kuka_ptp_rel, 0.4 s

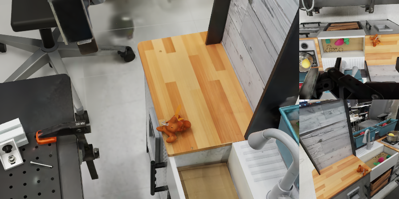R joints 6 -34 7 -149 2 123 9, 391 84 619, 14 0 -99, -1 100 0, 89. Camera 410 -311 973, 10 60 -79, 99 -16 0

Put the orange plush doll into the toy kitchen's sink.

PTP_REL {A1 0.46, A2 20.51, A3 2.85, A4 4.84, A5 -2.43, A6 13.37, A7 -1.83}
